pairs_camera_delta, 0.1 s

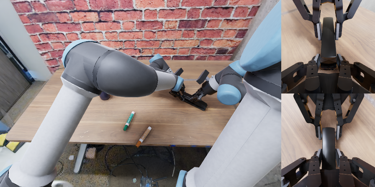R 312 23 779, -33 44 84, 60 -59 55, 29. L 265 15 823, 62 77 15, -60 59 -53, 35. Camera 639, -1 -68 -73

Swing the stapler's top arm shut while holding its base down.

R: position x=+0 y=+3 z=+5 rotation rx=+0.0 ry=+0.2 rz=+0.3 grip=+20 | L: position x=-2 y=+2 z=+2 rotation rx=-0.2 ry=-0.4 rz=+0.3 grip=-30
